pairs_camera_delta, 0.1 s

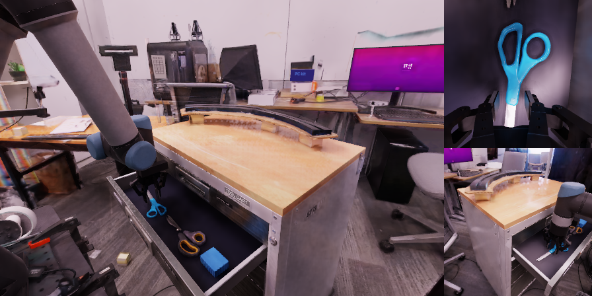R -260 180 817, 3 92 39, -77 27 -58, 34. Camera 294, -3 -92 -39

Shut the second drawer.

position x=-2 y=-43 z=-18 rotation rx=+0.4 ry=+11.8 rz=+5.0 grip=+1
